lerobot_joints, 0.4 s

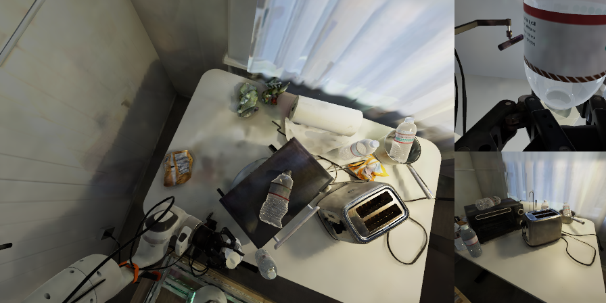R joints 101 44 -43 -143 -26 83 154, 239 3 189, -3 -96 28, 100 -3 0, 40. Camera 415 122 898, 19 10 -98, 43 -90 -1
{"j1.pos": 100.9, "j2.pos": 43.9, "j3.pos": -42.9, "j4.pos": -143.2, "j5.pos": -26.3, "j6.pos": 83.4, "j7.pos": 153.8, "grip.pos": 46}

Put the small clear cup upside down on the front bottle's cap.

{"j1.pos": 101.2, "j2.pos": 44.2, "j3.pos": -43.1, "j4.pos": -142.8, "j5.pos": -25.9, "j6.pos": 83.2, "j7.pos": 153.5, "grip.pos": 45}
